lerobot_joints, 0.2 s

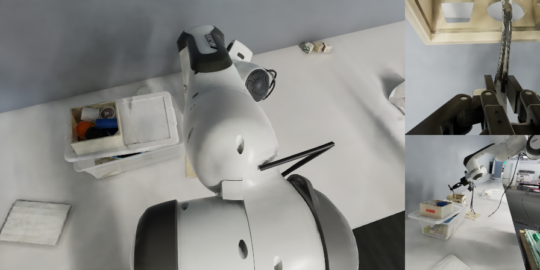R joints -20 20 7 -104 84 165 -95, 762 -191 200, 82 11 -56, -11 99 2, 18. Camera 149 -5 811, 51 -16 -84, -30 -95 0
{"j1.pos": -20.2, "j2.pos": 20.5, "j3.pos": 7.4, "j4.pos": -103.7, "j5.pos": 83.9, "j6.pos": 164.5, "j7.pos": -95.1, "grip.pos": 21}

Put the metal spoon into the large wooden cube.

{"j1.pos": -21.6, "j2.pos": 22.1, "j3.pos": 8.5, "j4.pos": -103.5, "j5.pos": 91.9, "j6.pos": 165.1, "j7.pos": -104.8, "grip.pos": 0}
